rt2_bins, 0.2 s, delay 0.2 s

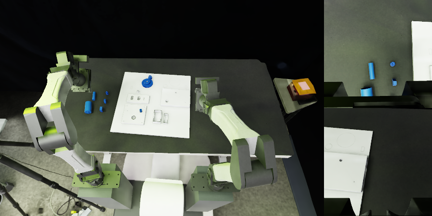R 324 -204 89, 68 2 -73, 4 -100 1, 26. L 371 336 128, 55 1 -83, 1 -100 0, 28. Camera -172 -42 878, 52 3 -85, 3 -100 -1

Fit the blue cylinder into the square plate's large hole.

0 127 111 128 127 126 117 165 128 128 128 128 128 128 159
